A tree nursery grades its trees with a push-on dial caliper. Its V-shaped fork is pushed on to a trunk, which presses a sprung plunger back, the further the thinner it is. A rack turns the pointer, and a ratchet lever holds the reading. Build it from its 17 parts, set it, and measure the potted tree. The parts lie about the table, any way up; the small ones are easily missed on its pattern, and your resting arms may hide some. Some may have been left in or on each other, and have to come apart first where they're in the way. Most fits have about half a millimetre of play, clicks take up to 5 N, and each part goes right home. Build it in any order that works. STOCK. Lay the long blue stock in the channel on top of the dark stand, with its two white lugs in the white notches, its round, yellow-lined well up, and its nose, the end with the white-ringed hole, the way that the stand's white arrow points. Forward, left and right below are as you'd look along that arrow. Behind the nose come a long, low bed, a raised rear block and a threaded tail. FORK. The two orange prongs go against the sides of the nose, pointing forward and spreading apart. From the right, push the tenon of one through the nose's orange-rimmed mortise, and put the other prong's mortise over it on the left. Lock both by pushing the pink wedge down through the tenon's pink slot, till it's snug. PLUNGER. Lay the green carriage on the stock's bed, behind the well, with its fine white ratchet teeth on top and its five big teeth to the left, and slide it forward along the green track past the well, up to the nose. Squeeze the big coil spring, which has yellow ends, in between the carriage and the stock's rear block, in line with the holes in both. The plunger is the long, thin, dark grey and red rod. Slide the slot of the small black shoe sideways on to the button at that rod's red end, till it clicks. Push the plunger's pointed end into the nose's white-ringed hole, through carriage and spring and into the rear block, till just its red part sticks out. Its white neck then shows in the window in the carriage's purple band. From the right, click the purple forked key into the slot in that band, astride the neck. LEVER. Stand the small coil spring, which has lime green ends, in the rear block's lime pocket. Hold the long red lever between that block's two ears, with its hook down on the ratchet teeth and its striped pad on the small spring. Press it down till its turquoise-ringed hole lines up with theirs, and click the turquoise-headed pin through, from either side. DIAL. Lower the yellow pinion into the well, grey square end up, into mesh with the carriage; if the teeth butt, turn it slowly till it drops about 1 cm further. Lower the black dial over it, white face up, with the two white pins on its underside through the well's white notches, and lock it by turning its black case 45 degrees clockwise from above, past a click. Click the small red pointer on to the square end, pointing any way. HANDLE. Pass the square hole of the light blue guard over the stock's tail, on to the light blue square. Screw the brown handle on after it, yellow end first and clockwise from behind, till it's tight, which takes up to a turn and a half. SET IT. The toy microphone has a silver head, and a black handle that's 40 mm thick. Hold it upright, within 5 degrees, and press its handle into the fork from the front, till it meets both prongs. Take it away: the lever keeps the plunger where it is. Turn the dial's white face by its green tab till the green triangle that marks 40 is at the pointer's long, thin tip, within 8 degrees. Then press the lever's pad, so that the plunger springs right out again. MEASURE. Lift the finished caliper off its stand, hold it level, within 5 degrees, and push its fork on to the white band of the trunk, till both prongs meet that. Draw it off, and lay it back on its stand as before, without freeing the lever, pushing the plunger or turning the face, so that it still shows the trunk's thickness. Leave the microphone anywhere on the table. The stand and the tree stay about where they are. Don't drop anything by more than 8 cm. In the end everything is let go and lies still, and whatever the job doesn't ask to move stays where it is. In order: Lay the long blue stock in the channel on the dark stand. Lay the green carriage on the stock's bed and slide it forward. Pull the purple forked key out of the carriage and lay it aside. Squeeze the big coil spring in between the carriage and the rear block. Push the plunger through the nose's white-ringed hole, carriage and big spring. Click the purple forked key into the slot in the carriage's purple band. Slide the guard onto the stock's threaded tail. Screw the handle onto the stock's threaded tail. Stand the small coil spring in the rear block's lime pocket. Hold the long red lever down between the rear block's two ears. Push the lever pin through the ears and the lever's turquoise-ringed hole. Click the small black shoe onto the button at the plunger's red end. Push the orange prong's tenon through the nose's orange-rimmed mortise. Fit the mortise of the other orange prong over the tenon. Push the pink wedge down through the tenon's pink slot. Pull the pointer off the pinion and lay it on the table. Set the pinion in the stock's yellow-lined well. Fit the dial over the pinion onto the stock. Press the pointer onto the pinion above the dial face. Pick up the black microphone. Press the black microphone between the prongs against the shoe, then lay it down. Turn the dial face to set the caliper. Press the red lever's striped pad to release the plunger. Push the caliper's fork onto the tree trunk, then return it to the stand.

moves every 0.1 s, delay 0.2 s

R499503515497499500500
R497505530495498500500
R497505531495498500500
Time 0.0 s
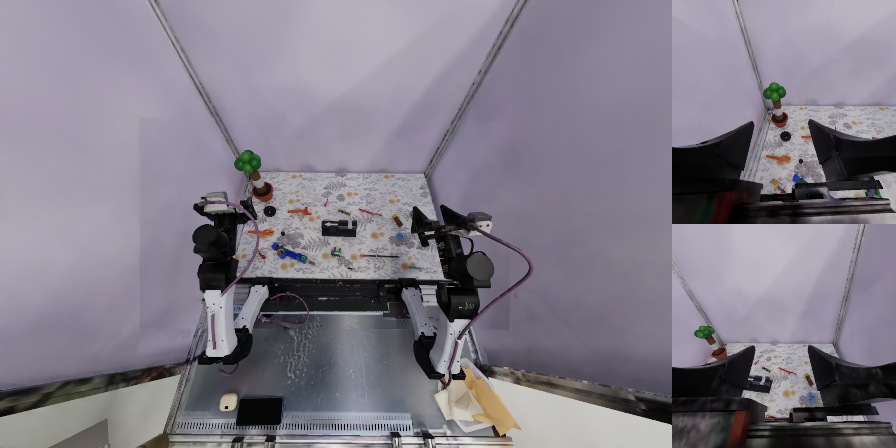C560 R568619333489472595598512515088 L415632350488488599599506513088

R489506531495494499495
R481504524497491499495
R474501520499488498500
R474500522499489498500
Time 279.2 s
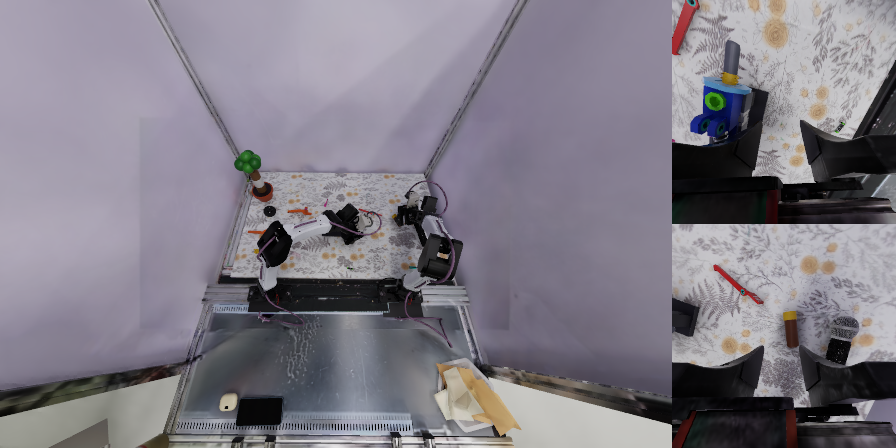C560 R585725386470569565594509533059 L520726359552584516528500404060

R501503513510494497500
R500506510507496499500
R499511507504497500500
R499515505502497501500
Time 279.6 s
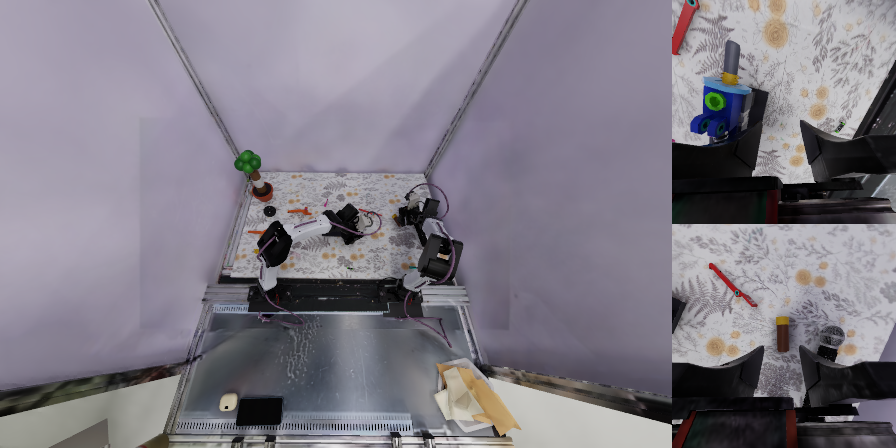C560 R588724389470564571592500539059 L520726359552584516528500404060

R499516505
R499513505502498501500
R499510504502498501500
R498507503503498501500
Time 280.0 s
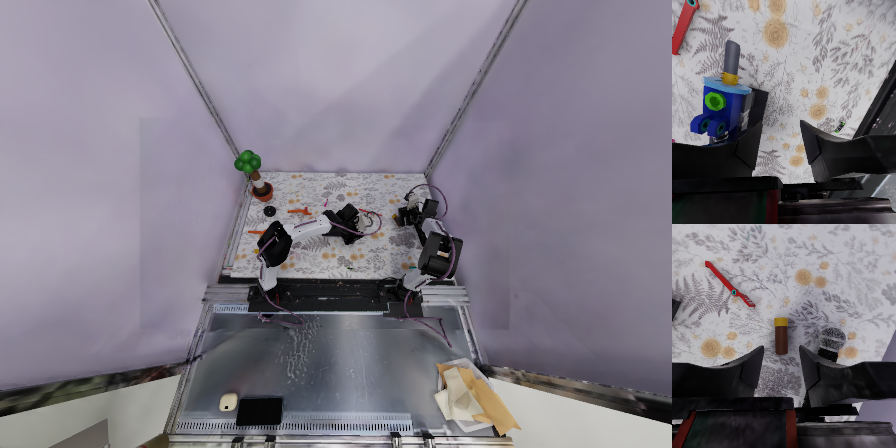C560 R588727390469564570592500540059 L520726359552584516528500404060

R498506503503498501500
R498506503502498501500
R498506503502498501500
R498505502
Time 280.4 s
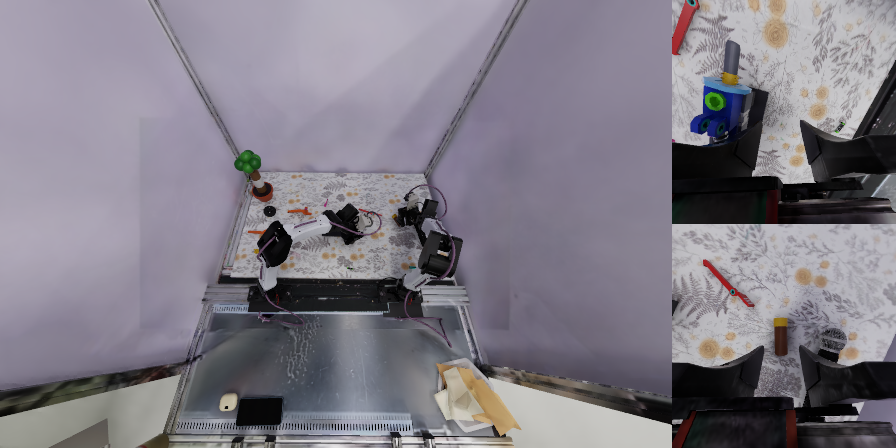C560 R588728390469564570592500540059 L520726359552584516528500404060

R499503501
hold
R501499502
hold
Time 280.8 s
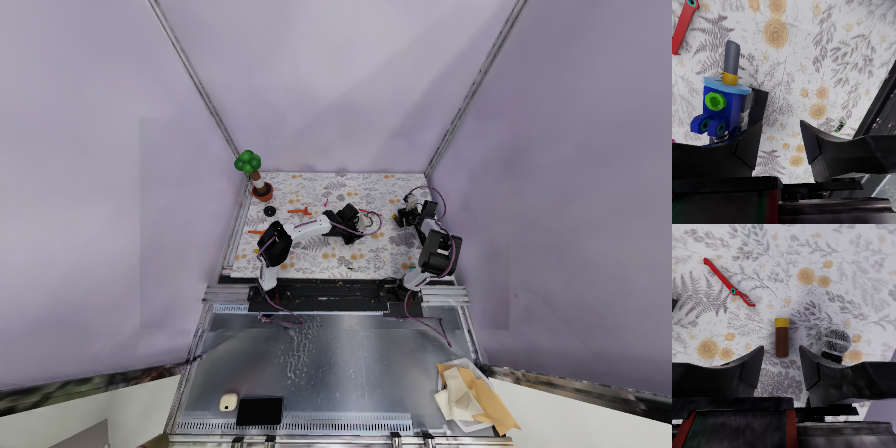C560 R587729390468563571591500542059 L520726359552584516528500404060

hold
hold
hold
hold
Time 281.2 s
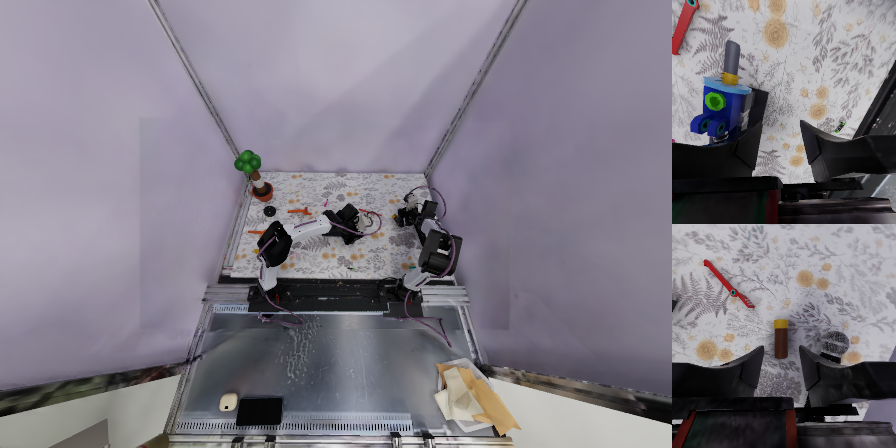C560 R587729391467562571591500542059 L520726359552584516528500404060

R499504505500501500492
R497509510501501500492
R496514512501501500491
R496516512
R495510508
R494509507
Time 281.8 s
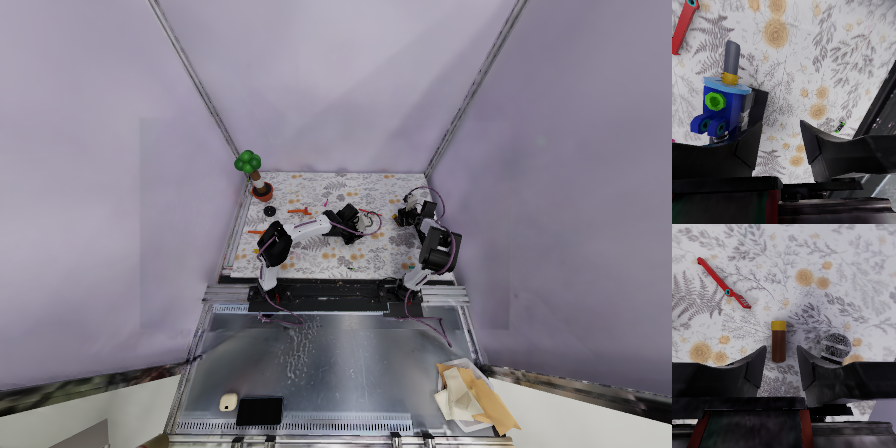C560 R588732392467562571591500542050 L520726359552584516528500404060

R495508507
R496508507
R496510504498502500500
R497509503498502500500
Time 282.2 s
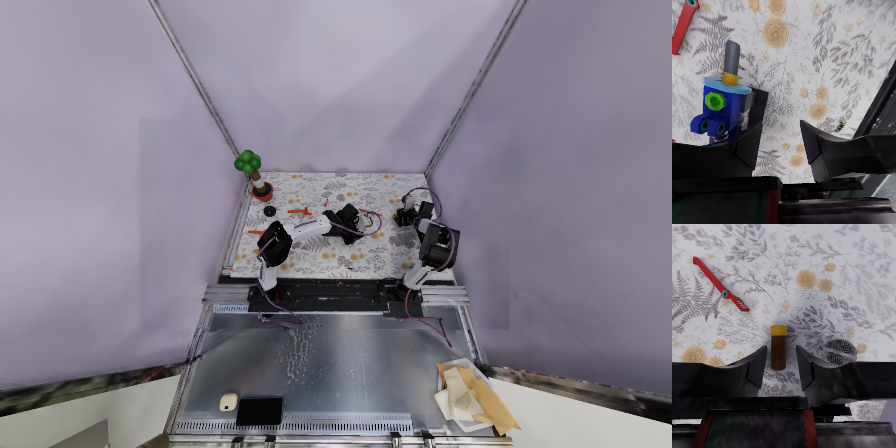C560 R587735394466561572590499543049 L520726359552584516528500404060

R496509503498502500500
R496509503498502500500
R496507503
R497505503
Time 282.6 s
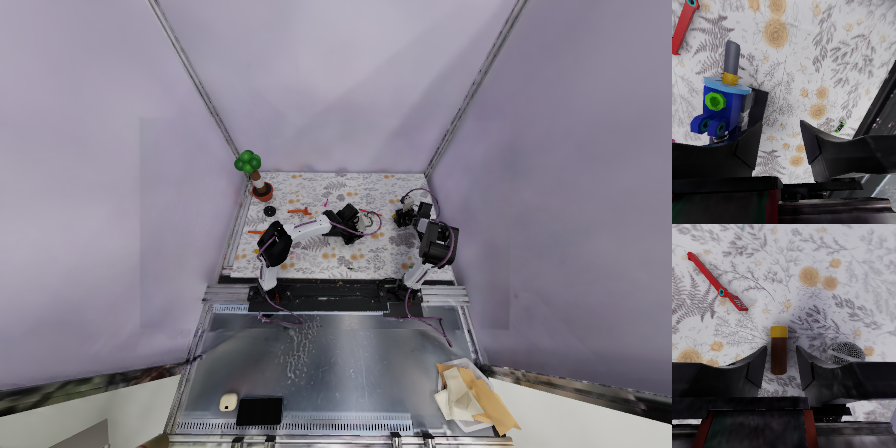C560 R586738395466562571590500543049 L520726359552584516528500404060

R498502502499503500500
R498501502499503500500
R498501501499503500500
R498501501
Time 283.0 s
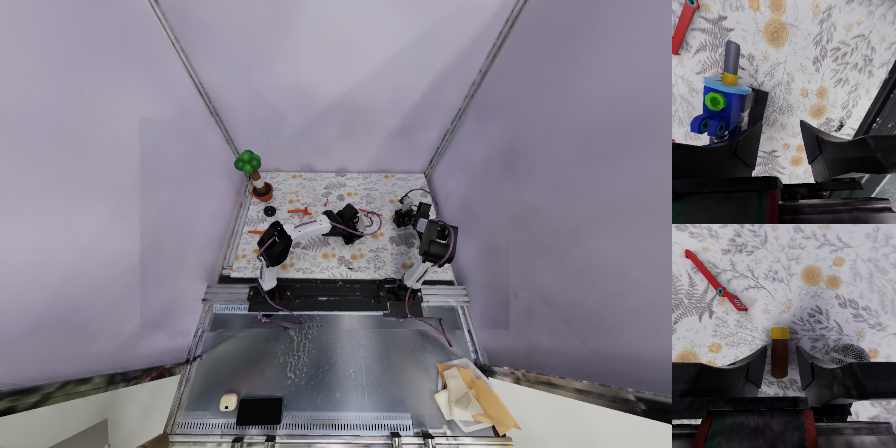C560 R586739395465562570590501544049 L520726359552584516528500404060

R498502501
R500501500
hold
hold
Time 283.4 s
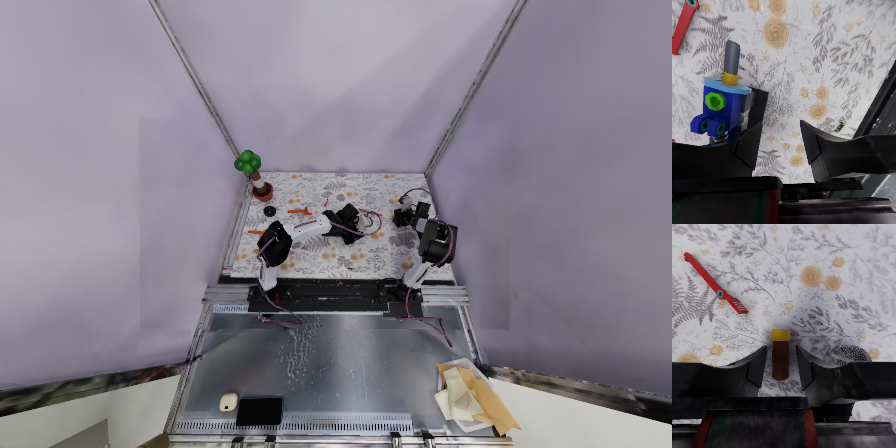C560 R585739396467562571591501542049 L520726359552584516528500404060

hold
hold
R500500499500499500460
R500500500500499500460
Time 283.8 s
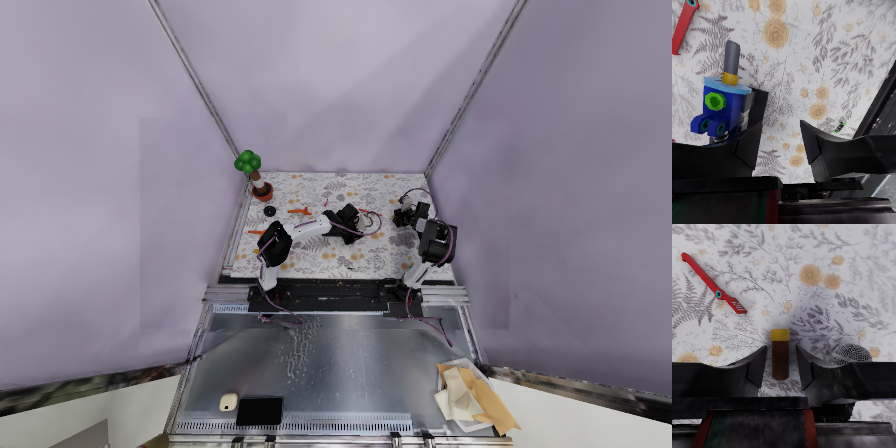C560 R585740396467563571591501541049 L520726359552584516528500404060

R500500500500499500464
R500500500500499500475
R500500500500499500475
R500500500500500500475
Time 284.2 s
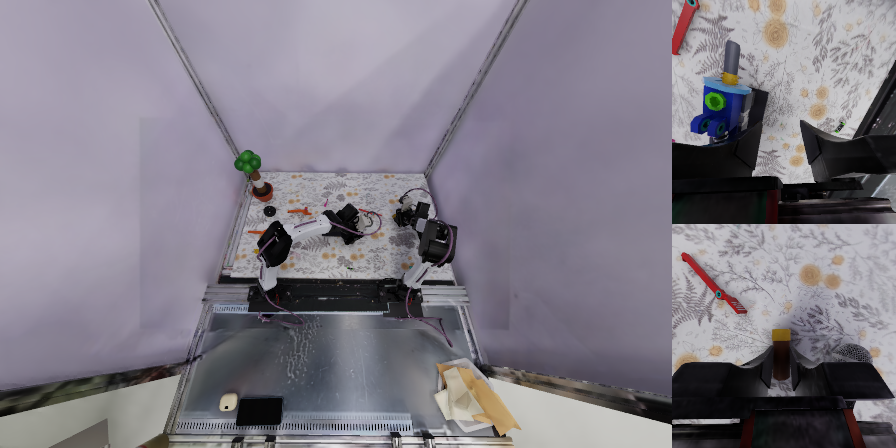C560 R585740396467563571591501541026 L520726359552584516528500404060

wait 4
R499493497499499500490 L488492493498499504500
R497486495498498500490 L477485486497499507500
R497486495 L478484486497499507500
R494475496502495498490 L475470485499498505500
R492464499508491495490 L474462484500498505500
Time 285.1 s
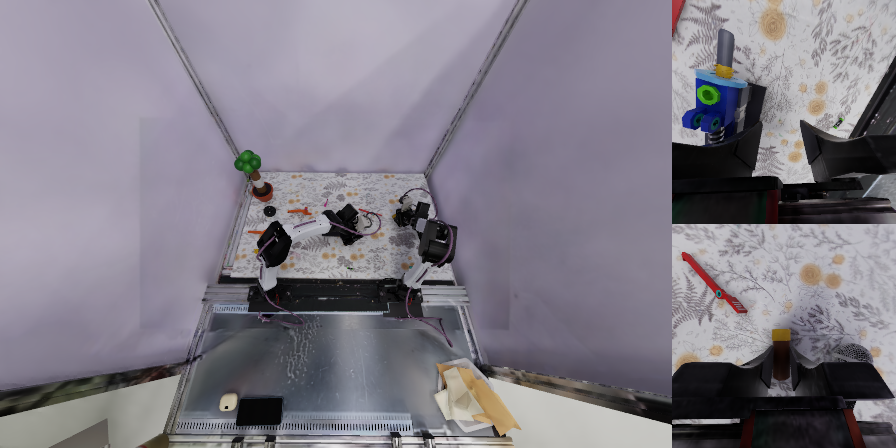C560 R585740395467564570591502541026 L517726358549586514528499404060

R486459499512487493490 L475456484501498504500
R480457498516483492490 L477451484502498502500
R476465496514483493490 L482457486503498501500
R474476491514481492490 L486475488
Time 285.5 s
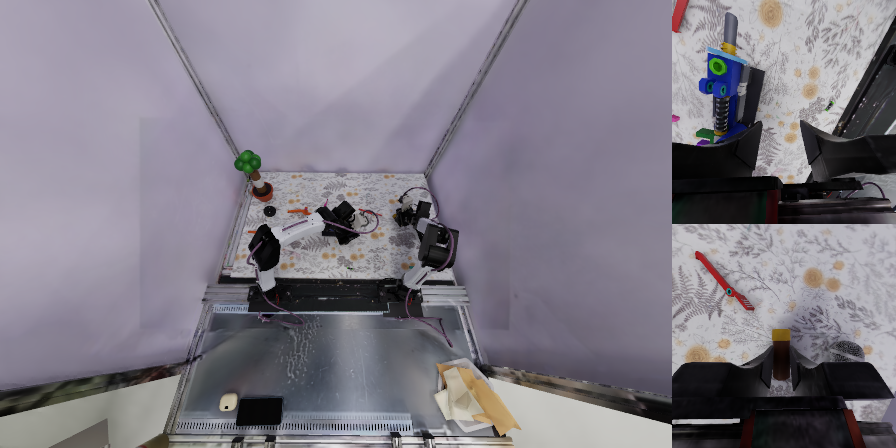C560 R584734394466563570589497546026 L512715354547587515529500404060

R474483489514479492490 L491490491
R476486489515477491490 L494500494499499503500
R477483492518476490490 L496502495498499503500
R477481494520476490490 L498501496
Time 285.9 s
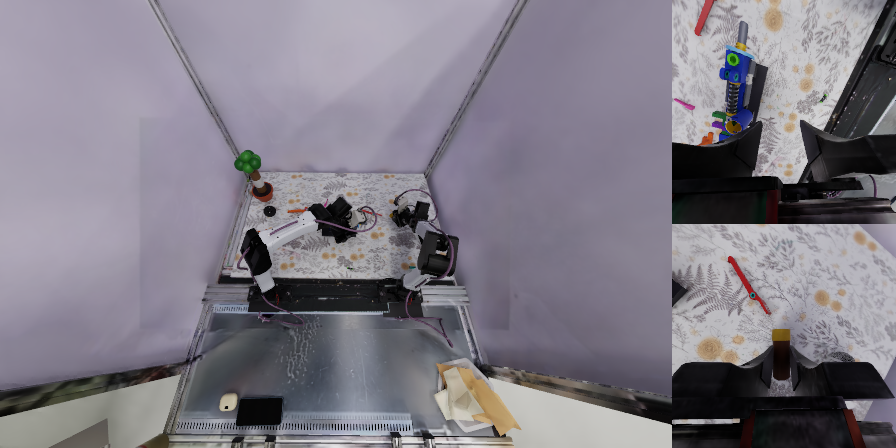C560 R578730390459559570580486559026 L509706352548586518530503405060

R475481494521476490490 L498501497
R474481493521475490490 L499501497
R473481493521475490490 L500502498
R473482492521475490490
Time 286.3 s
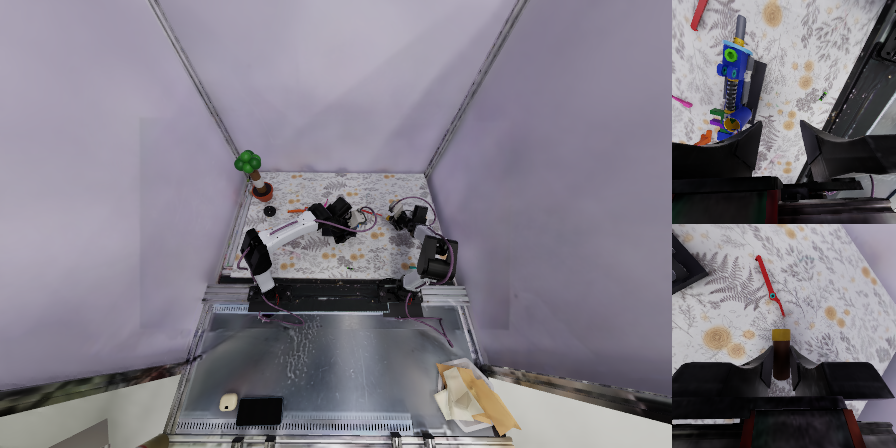C560 R573729387450554567565473571026 L508706352547587517530502405060

R473483491521475490490
R474485490520475490490
R475485490520475490490
R477486491519476491490
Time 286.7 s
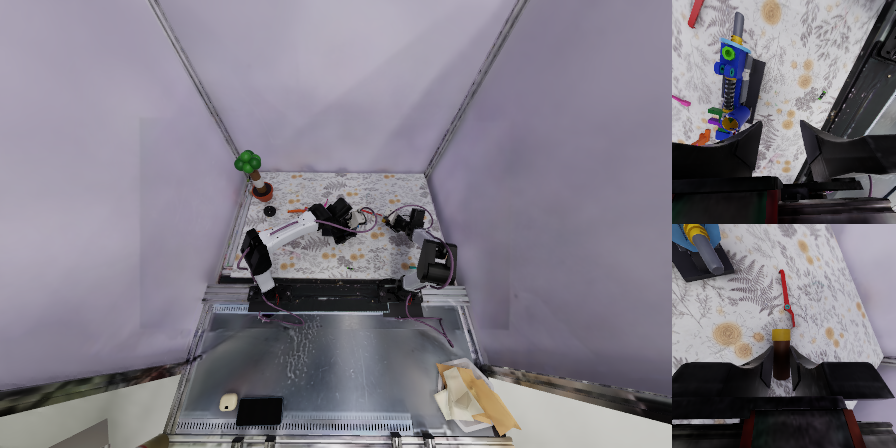C560 R566728384441550563546458578026 L508706351546587517531502405060

R478487489518477491490
R474488486516478492490
R471489483514480493490
R475490484510484495490
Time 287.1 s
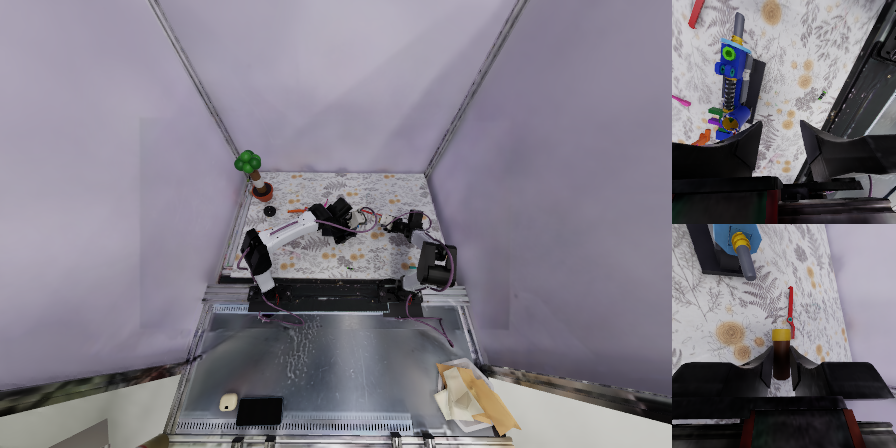C560 R562726382434547558526442577026 L508706351546587517531502405060

R478490487509486496490
R481491489507488497490
R481492490506489498490
R482493490504491500490
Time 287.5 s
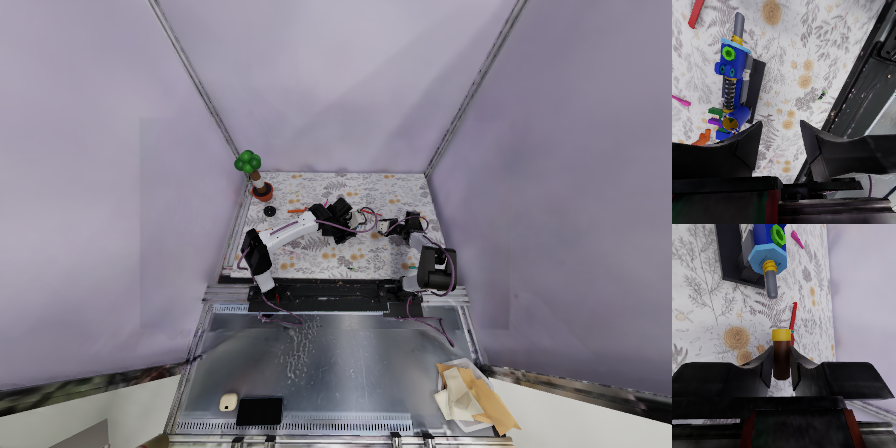C560 R556724380429547553511433573026 L508706351546587517531502405060

R484494491503494501490
R484494491502495501490
R484493492502495501490
R485492496503496501490
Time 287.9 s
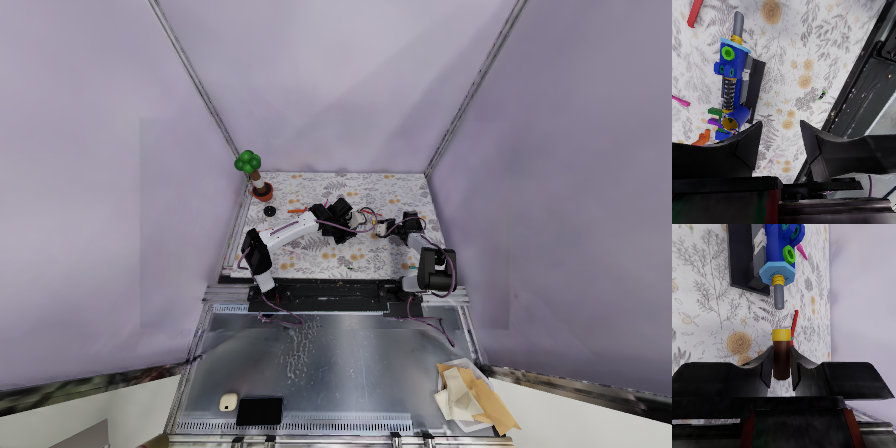C560 R552724378427547550505431572026 L508706351546587517531502405060

R490492497502498501490
R494493498
R497493499
R497493499
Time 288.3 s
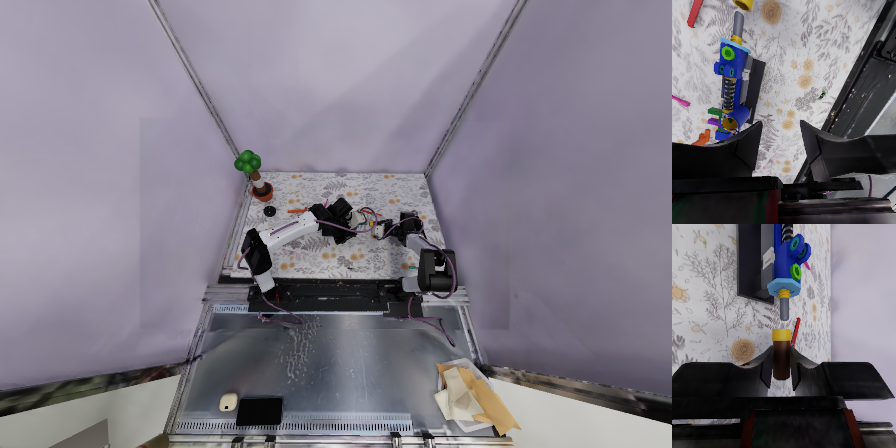C560 R549724377425546547502431572026 L508706351546587517531502405060

R497493499
R498493499
R498494500
R499497500
hold
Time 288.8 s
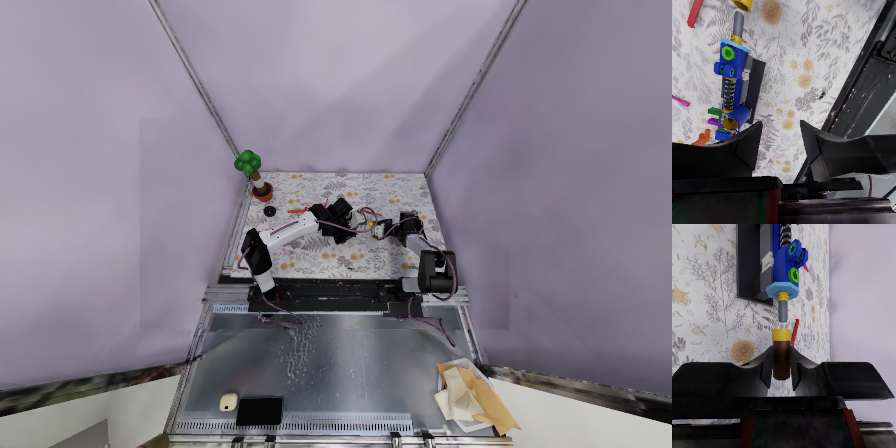C560 R548723376425546547503430571026 L508706351546587517531502405060

hold
hold
hold
hold
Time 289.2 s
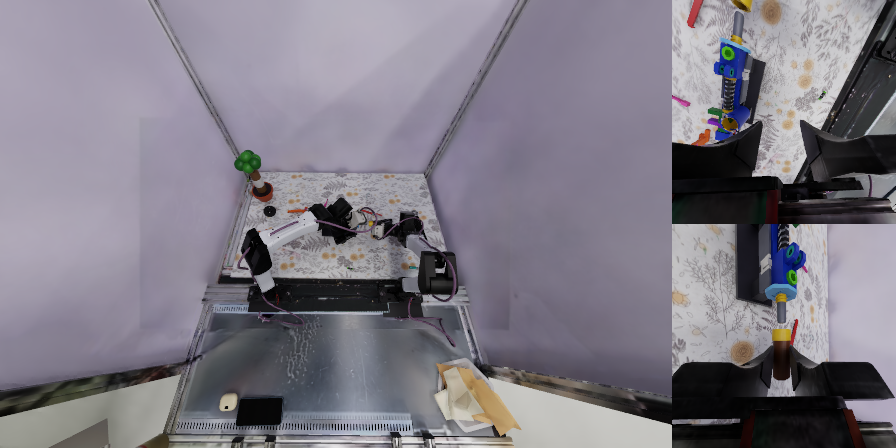C560 R548722376424545548503430571026 L508706351546587517531502405060

R499500500
R498500501
R496500500
R494499500
R496500500
R498499501
R501499502
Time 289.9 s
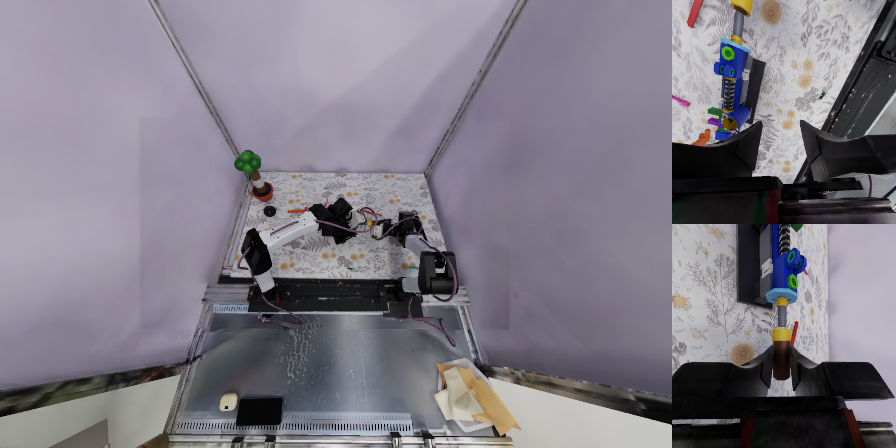C560 R546722376424545547502430571026 L508706351546587517531502405060

hold
hold
hold
hold
